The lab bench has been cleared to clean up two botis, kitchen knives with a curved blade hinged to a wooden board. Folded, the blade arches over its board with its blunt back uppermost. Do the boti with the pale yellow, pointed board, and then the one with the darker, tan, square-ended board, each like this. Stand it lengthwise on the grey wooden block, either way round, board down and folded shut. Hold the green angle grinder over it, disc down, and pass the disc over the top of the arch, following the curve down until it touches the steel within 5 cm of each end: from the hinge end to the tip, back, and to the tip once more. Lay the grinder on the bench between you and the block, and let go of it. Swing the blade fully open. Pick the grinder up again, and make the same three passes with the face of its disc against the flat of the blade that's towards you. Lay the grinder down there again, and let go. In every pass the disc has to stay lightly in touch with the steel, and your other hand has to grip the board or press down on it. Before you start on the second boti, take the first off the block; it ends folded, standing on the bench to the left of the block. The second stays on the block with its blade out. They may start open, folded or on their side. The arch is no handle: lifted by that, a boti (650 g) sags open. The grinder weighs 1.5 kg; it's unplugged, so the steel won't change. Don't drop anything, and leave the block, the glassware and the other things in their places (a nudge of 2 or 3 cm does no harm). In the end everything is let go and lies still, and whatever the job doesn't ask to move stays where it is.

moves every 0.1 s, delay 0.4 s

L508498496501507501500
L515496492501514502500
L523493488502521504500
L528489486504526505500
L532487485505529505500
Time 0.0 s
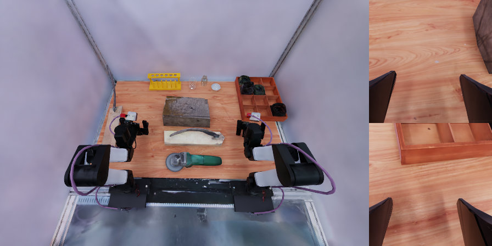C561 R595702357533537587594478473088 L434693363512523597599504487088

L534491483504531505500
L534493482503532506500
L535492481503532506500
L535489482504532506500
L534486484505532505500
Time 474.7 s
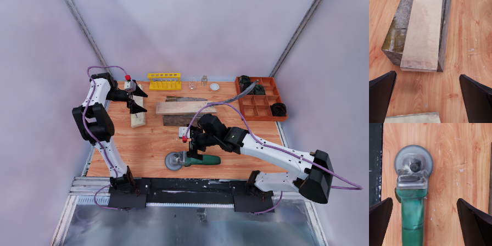C561 R503670314422562507501489599088 L449663374594532510508508401087

R536529484489503480500
R534529485490503481500
R532527486491503482500
R532527486491503482500
R530526487491503483500
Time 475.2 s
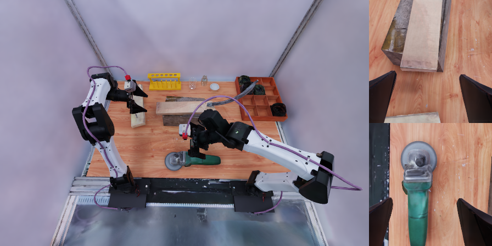C561 R505665312425566505501493600088 L449663374594532510508508401087

R528523487491502484500
R524520487492501487500
R520517487493501489500
R516514489494500491500
R512512491495500493500
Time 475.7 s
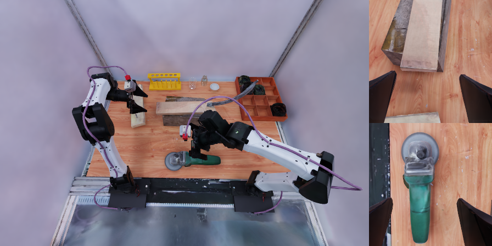C561 R508667311429570505502494600088 L449663374594532510508508401087

R509509493496500495500
R505507495497500497500
R503505497
R501503498
R500503499
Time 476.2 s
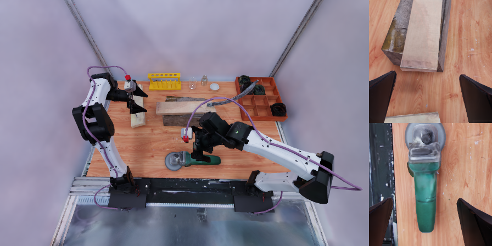C561 R512671309435576503503499600088 L449663374594532510508508401087

R500503499
R500502499
R499502499
hold
hold
hold
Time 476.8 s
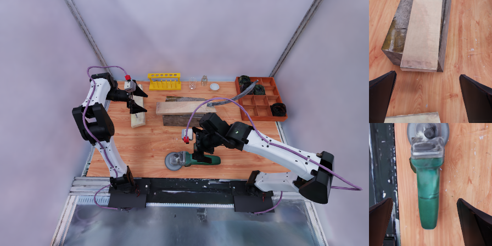C561 R514672308437578501503500600088 L449663374594532510508508401087

R498499501
R498499501
R498499501
R498498500
hold
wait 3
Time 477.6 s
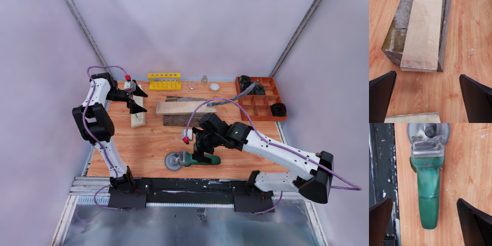C561 R514672308437578501503501600088 L449663374594532510508508401087

hold
hold
hold
hold
hold
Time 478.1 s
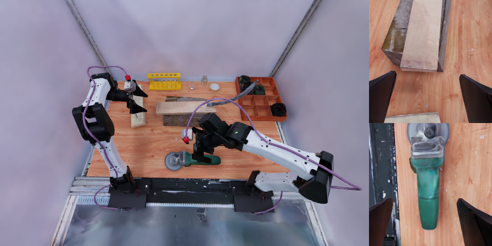C561 R513672308437578501503501600088 L449663374594532510508508401087

done
